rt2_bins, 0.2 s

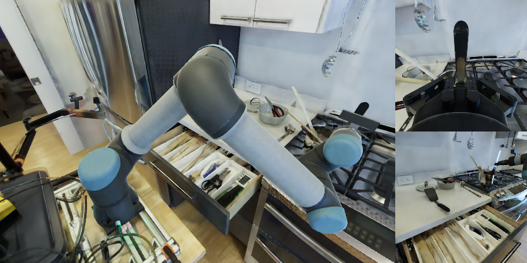R 706 -454 230, 95 9 -31, 7 -99 -10, 25. Camera -62 -504 641, 55 60 -58, 72 -69 -3

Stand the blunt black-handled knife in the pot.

0 128 128 127 128 128 128 255
